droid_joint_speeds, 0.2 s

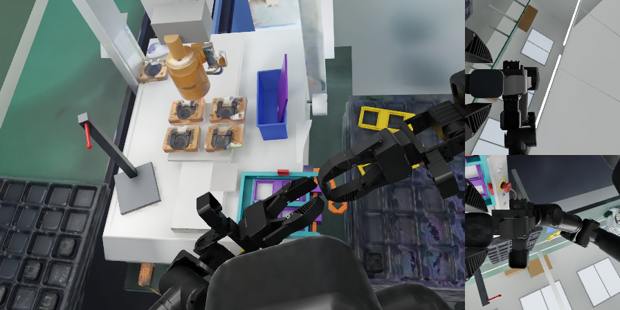R joints -86 -72 109 -94 4 -65 6, 330 -136 183, -5 97 -25, 43 25 87, 42. L joints -23 36 -64 -104 67 -13 -36, 330 -109 172, 11 -92 37, -90 7 43, 49. Camera -1 -9 967, 50 3 -86, -25 -95 -18

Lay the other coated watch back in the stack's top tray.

[-0.09, -0.30, 0.15, -0.29, -0.29, 0.28, 0.43, 1.00, -0.42, 0.44, 0.01, -0.03, -0.22, 0.49, -0.20, 0.48]
